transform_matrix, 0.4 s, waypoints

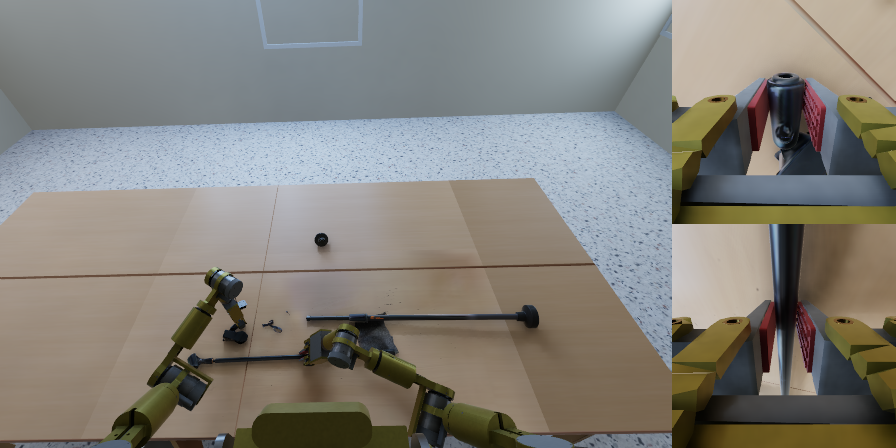R 432 110 24, 17 48 -86, -98 -3 -21, 16. L 569 370 28, 7 2 -100, -76 -64 -7, 24. Camera -71 -44 1213, 70 2 -71, -1 -100 -3
right matrix: 0.124 -0.977 0.172 0.432 -0.878 -0.027 0.477 0.110 -0.462 -0.210 -0.862 0.024; gripper: 0.016
left matrix: 0.641 -0.764 0.074 0.569 -0.767 -0.642 0.018 0.370 0.034 -0.068 -0.997 0.028; gripper: 0.024

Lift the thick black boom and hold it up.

right matrix: 0.123 -0.978 0.171 0.433 -0.879 -0.027 0.476 0.109 -0.460 -0.209 -0.863 0.027; gripper: 0.000
left matrix: 0.642 -0.763 0.075 0.569 -0.766 -0.643 0.018 0.370 0.034 -0.069 -0.997 0.028; gripper: 0.039
